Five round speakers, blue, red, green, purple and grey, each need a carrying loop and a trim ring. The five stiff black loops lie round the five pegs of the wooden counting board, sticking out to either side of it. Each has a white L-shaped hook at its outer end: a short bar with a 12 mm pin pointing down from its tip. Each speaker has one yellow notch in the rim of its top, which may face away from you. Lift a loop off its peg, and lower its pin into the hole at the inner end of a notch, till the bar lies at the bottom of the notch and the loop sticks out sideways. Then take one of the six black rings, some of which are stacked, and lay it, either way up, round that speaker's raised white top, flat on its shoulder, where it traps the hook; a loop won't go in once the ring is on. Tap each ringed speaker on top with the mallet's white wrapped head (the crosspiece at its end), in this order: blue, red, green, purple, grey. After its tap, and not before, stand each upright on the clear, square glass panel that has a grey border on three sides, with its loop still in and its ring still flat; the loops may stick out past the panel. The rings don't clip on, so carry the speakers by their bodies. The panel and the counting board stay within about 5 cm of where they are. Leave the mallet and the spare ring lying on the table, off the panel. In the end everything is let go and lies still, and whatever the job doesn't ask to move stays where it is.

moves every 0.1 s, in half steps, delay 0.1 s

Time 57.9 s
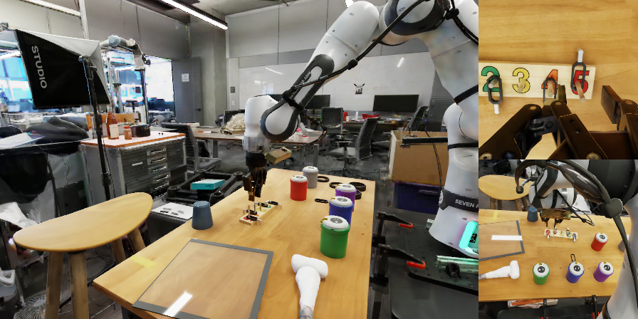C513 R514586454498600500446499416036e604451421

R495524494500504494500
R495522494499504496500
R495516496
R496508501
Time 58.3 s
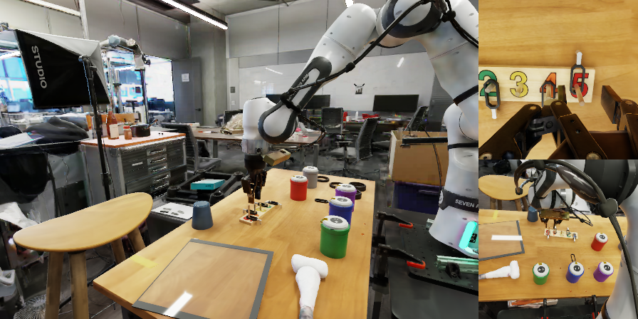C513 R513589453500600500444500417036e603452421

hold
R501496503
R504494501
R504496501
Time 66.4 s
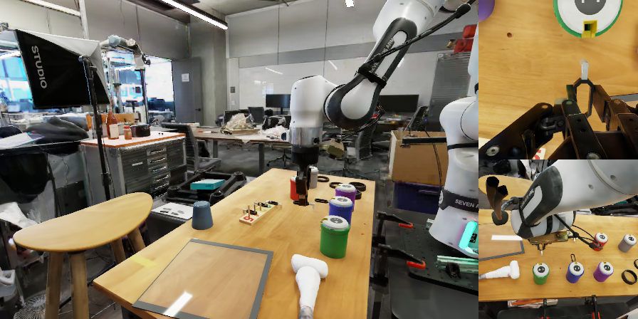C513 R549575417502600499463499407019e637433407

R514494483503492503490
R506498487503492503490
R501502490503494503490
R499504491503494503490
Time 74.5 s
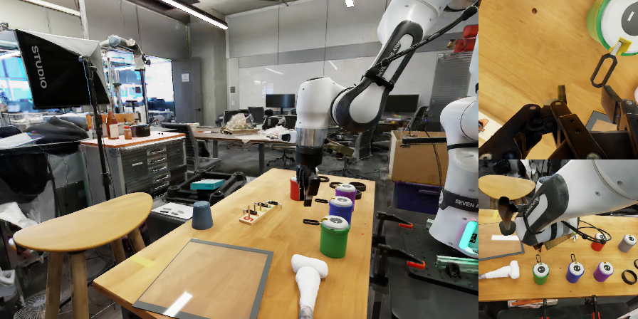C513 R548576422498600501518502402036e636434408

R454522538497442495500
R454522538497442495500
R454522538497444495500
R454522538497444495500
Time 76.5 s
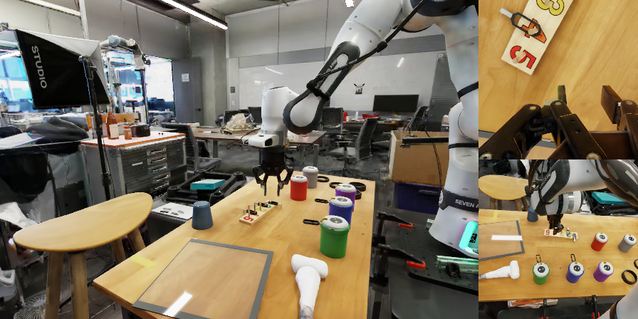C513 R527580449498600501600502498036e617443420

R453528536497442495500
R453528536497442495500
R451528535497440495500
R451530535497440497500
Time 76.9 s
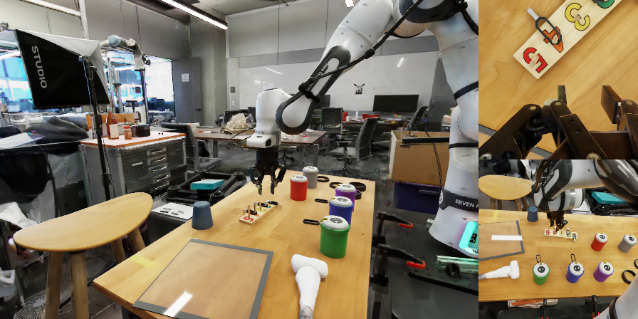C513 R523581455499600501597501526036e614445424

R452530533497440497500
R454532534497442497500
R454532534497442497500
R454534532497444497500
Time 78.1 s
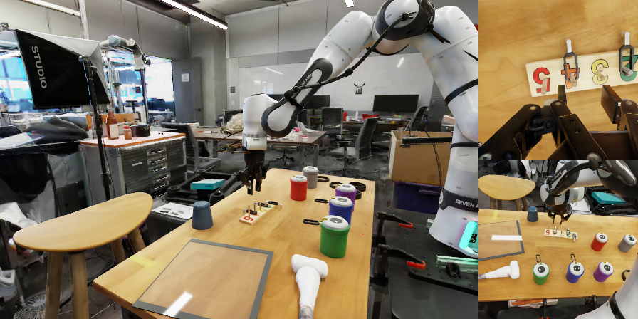C513 R514585466499600502567499575036e608453434

R479532508494486498500
R479528502494490498500
R482524496494494498500
R483522495497494497500
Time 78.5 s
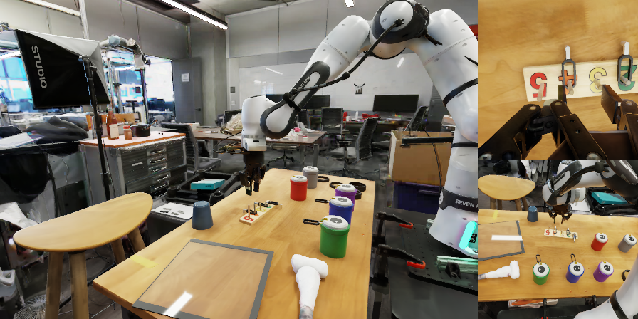C513 R513586467499600502564499577036e607455437

R485522495497496497500
R487522496497496497500e489522522
R489522496
R492516499
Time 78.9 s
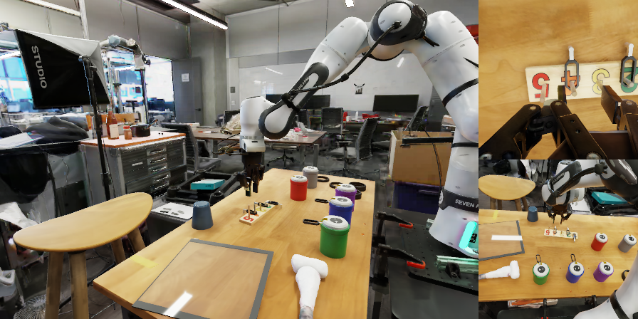C513 R512588466500600501562499579036e606457438

R495510503
hold
R499496497
R501494496
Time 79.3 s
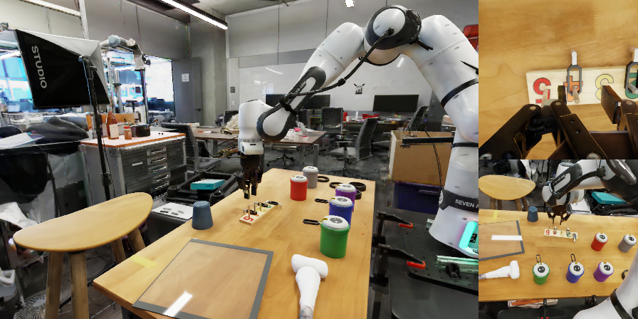C513 R511589467500600500562500579036e606458440

R503494497
R504496499
R506496500
R506496500
R504496499
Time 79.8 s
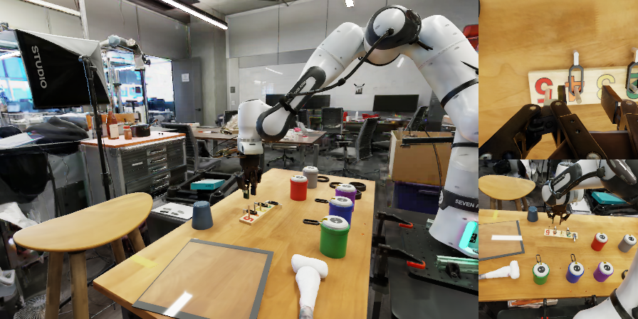C513 R510589467500600500562500579036e606458440

R504496499
R504496499
R503508499
R502520501
R500536500
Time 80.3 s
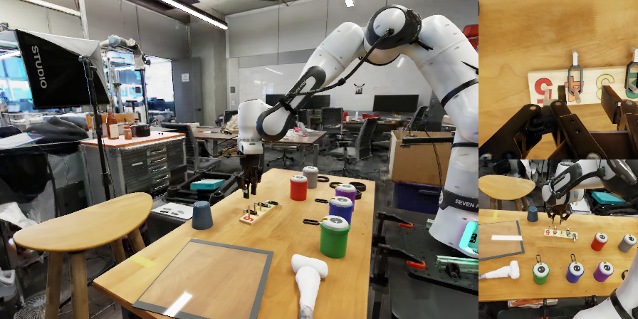C513 R511589467501600500562499578036e605459441

R500552500e489530528
R498562499e487536534
R494564500
R488552498496500505500
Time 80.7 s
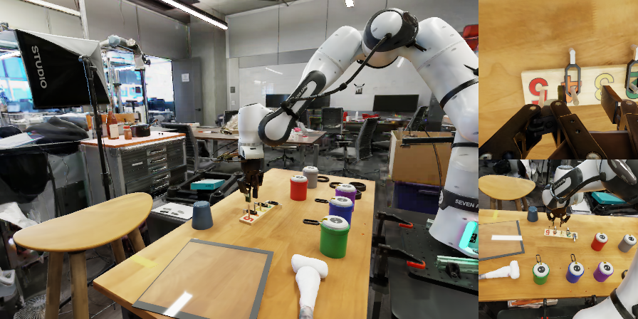C513 R513594467503600502562497578036e605461442

R484542499496500507500
R480534498498500508500
R479530500498500506500
R479530500498500506500e493528527
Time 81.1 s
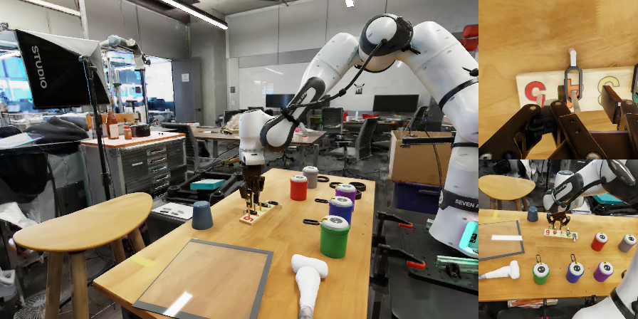C513 R513599467503600501562498578036e604463445

R479530500498500506500e495530530
R479532502498500506500
R479534502496500505500
R479534502496500505500
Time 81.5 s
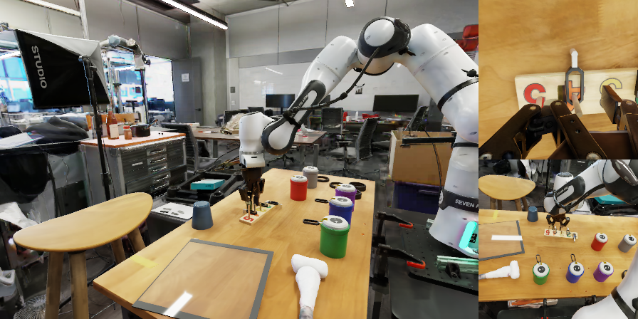C513 R514601467503600501562497579036e604464446

R477528499498500508500
R477522499498500508500
R479518500498500506500
R479516500498500506500
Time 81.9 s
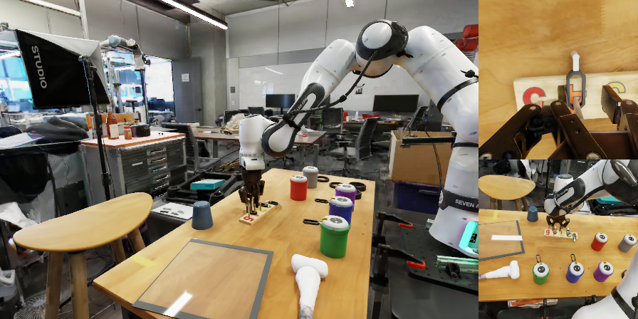C513 R513602467503600501562498579036e604466447

R479516500
R481516500
R484516499
R487512500
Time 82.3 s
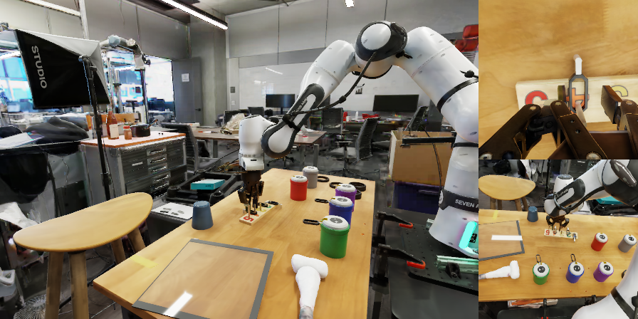C513 R512603467501600500562499579036e603467448

R492506499
R496502501
hold
R502496501
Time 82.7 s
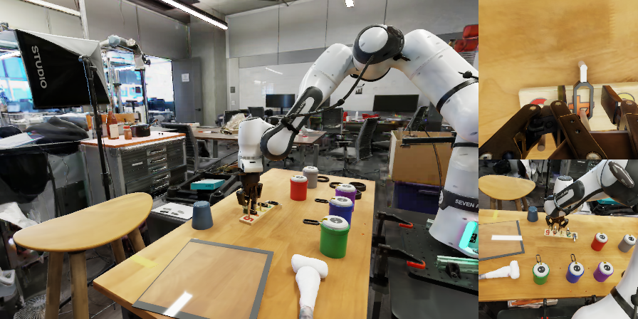C513 R510605467500600500562500578036e603468448

R503496499
R503498499
R504498499
R504498499
R504498499
R504498499
R504498499
R504498499500500500463
R504498499500500500463
R504498499500500500467
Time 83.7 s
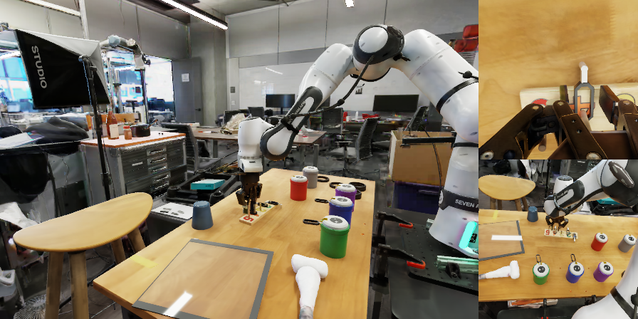C513 R510604467500600500562500578023e603468448

R504498499500500500477
R504498499500500500480
R504498499500500500480
R504498499500500500480
R504498499
hold
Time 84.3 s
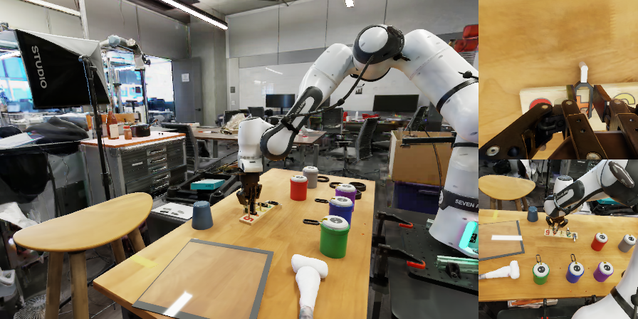C513 R510604467500600500562500579019e603468448

hold
hold
R503486499
R506476495
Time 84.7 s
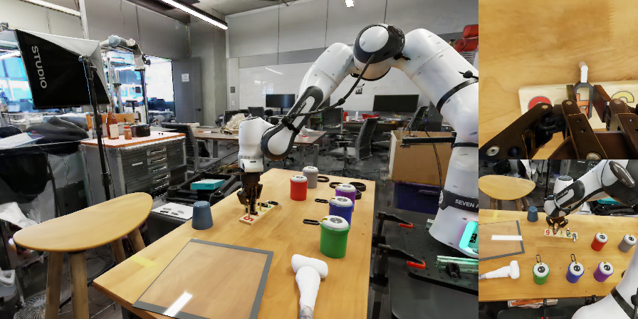C513 R511604467500600500562500579019e603467448

R509448490
R512424487
R512406487
R514396488
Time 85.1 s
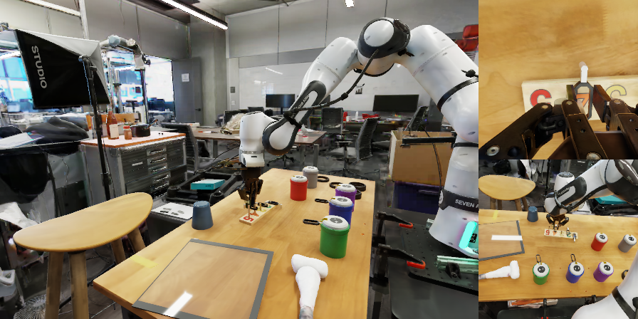C513 R511596467498600501562500578019e606462446

R519408491497514495490e543450484
R523422493495526494490e539458483
R533444496495540496490
R540458498495548496490
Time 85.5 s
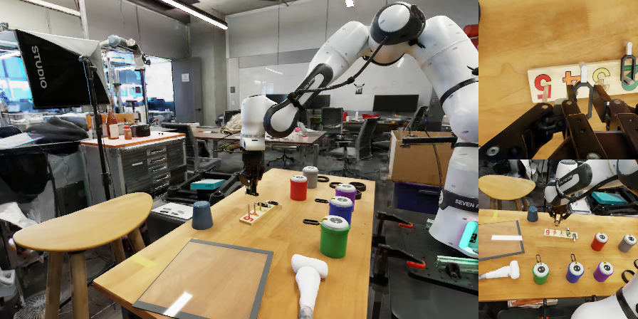C513 R513583467498600501572500570019e613455443

R551472499495554496490
R554478500497556497490
R558482502497556497490
R557484505498558499490
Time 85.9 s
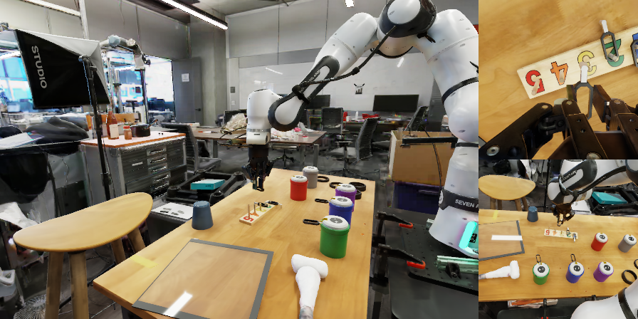C513 R520580468500600500586500551019e616451441

R555486507500558500490
R552486508499558502490
R552486508499558502490
R549486509499556502490
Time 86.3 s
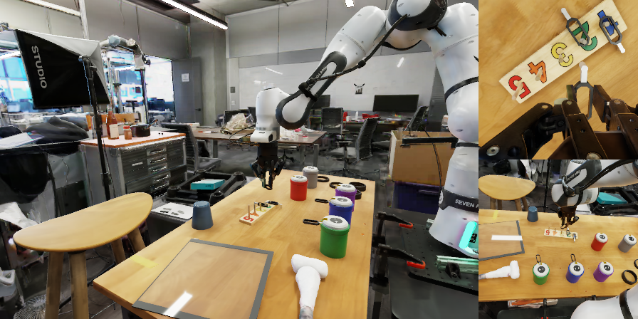C513 R529580469501600500597499525019e620447437

R549486509499556502490
R548484509499556502490
R548484509499558502490
R548484509501558503490
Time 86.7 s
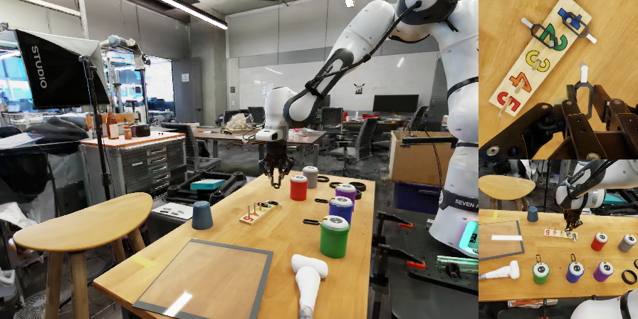C513 R537579471501600500600499497019e624443434

R547484511501556503490
R546484508501556503490
R546484508499556504490
R545484510499556504490
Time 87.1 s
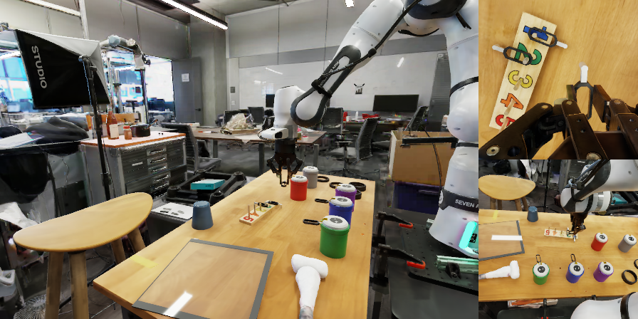C513 R545578473501600500595499469019e628440430

R545484510501556503490
R544484512501556503490
R543484509501556503490
R543484509501556504490
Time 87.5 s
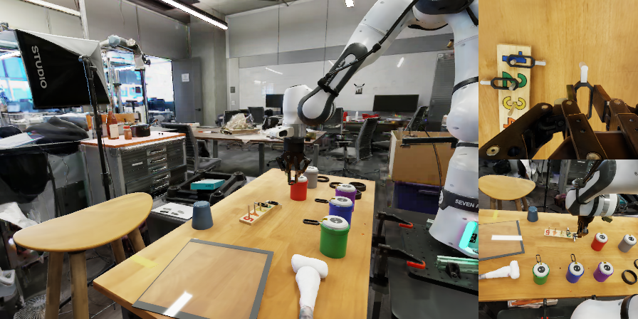C513 R555577475501600500580499441019e632438426

R543484509501556504490
R543484509499556502490
R543484511499556502490
R541484511501556503490
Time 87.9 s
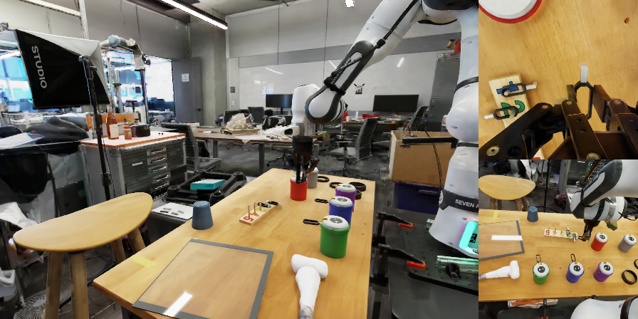C513 R563576477501600500561499420019e635436423

R541484511501556503490
R541484511501556503490
R541482511501556504490
R540482513501556504490
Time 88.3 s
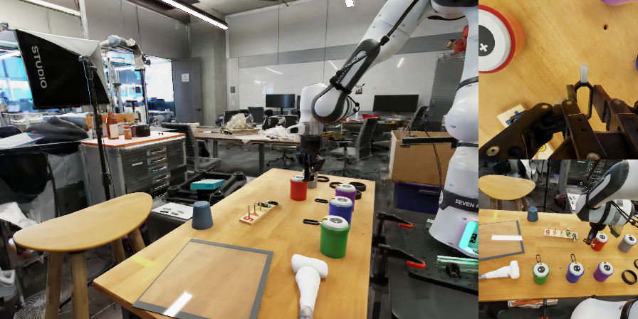C513 R570576478502600500539499408019e638435420

R540482513501556504490
R540482513501556503490
R540484513501556503490
R539484515501556503490
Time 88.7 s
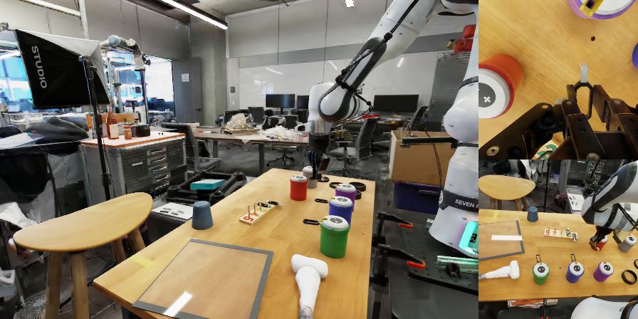C513 R578575480501600500511500401019e641434417

R539486515501556503490
R539486515501556503490
R536490513501552503490
R529492513501546504490
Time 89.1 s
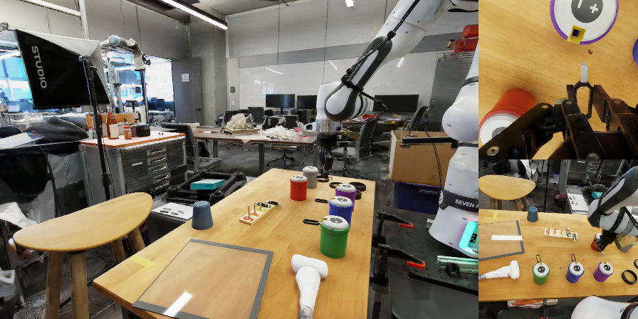C513 R586575482502600500483500401019e643433415

R522494511501540504490
R510492509501526504490
R504496508501518503490
R498498508501512503490
